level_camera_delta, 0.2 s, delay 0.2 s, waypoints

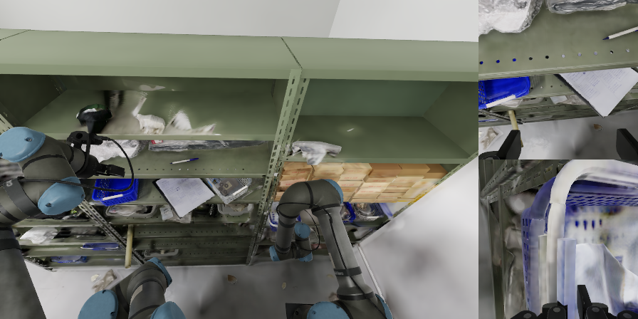R 361 1232 608, -3 84 55, -4 -55 84, 13. L -446 550 451, 3 87 49, 100 0 -5, 88. Camera 1361, 2 72 70, 100 -3 0

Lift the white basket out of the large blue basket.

R504468495501500500487
